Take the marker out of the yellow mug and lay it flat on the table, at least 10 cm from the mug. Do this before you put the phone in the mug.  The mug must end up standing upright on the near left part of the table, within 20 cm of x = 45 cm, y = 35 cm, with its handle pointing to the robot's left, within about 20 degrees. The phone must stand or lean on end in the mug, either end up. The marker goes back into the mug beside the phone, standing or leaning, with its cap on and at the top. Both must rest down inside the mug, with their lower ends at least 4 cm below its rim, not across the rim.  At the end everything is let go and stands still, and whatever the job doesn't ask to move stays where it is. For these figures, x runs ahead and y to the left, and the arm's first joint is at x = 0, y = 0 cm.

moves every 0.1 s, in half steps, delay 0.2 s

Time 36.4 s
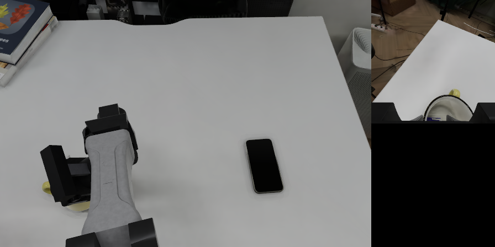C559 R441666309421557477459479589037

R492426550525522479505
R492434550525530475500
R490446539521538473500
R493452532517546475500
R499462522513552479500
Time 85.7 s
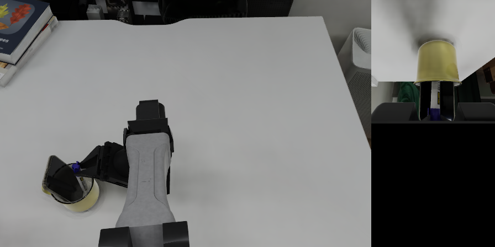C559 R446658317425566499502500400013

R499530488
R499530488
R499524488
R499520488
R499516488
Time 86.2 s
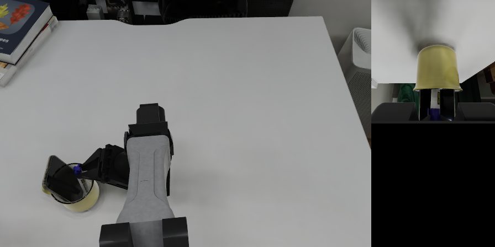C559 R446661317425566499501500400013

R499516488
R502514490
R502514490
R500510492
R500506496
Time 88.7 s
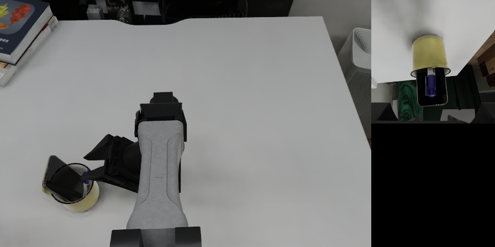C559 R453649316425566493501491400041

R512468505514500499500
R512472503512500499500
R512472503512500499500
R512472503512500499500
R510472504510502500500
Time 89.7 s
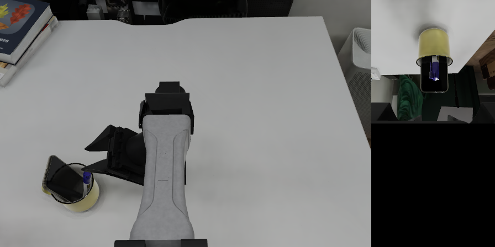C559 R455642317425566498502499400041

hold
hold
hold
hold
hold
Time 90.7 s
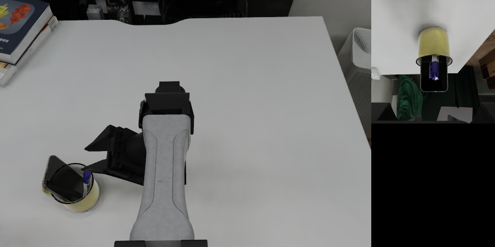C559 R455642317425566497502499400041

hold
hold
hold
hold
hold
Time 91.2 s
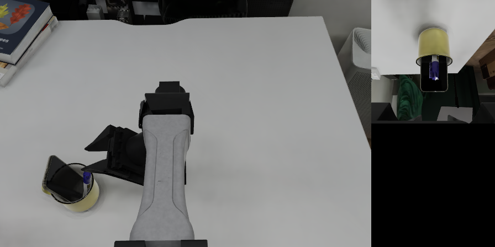C559 R455642317425566497502499400041

done
